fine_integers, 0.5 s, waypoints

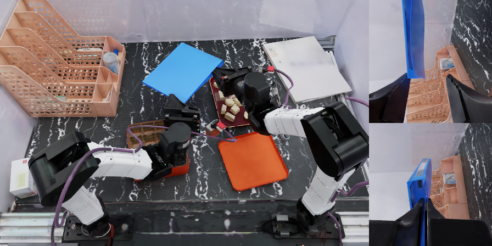R 437 -51 197, 92 38 -10, -9 -5 -99, 2. L 314 76 188, 98 -15 -11, -11 -4 -99, 51. Camera -222 25 929, 53 2 -85, 0 -100 -3
43727,-5145,19679,-14612,9663,-8873,222,31354,7598,18843,-12518,13772,-12978,5068

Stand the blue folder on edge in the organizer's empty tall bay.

43727,-5145,19680,-14612,9663,-8873,0,34433,7142,20598,-12638,13100,-13586,4997
